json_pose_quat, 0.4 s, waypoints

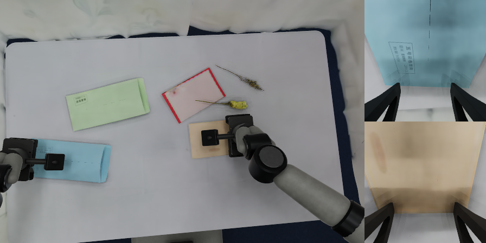R 422 -184 13, 0 -1 -100, 100 1 0, 70. L 405 408 23, 3 18 -98, -99 15 0, 59. Camera 414 17 742, 9 -7 -99, -7 -100 6
{"right": {"position": [0.422, -0.184, 0.013], "rotation": [0.005, 0.705, 0.709, -0.003], "gripper": 0.070}, "left": {"position": [0.405, 0.408, 0.023], "rotation": [0.071, -0.650, 0.755, 0.059], "gripper": 0.059}}

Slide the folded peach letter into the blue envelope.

{"right": {"position": [0.410, -0.151, 0.014], "rotation": [0.005, 0.714, 0.700, 0.001], "gripper": 0.069}, "left": {"position": [0.404, 0.406, 0.015], "rotation": [0.065, -0.648, 0.757, 0.059], "gripper": 0.058}}
